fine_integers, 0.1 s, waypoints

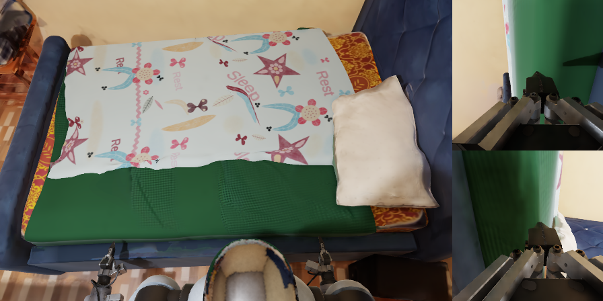R 271 -285 202, 98 4 -22, 22 1 98, 0. L 235 593 202, 97 4 -22, -22 -1 -98, 0. Camera 6 -2 1519, 46 8 -89, 3 -100 -8
27147,-28523,20239,13460,14011,11265,0,23508,59340,20227,-13916,13362,-10675,0

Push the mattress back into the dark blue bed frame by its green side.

27952,-28506,20070,13475,13999,11256,0,24402,59470,20089,-13941,13262,-10721,0
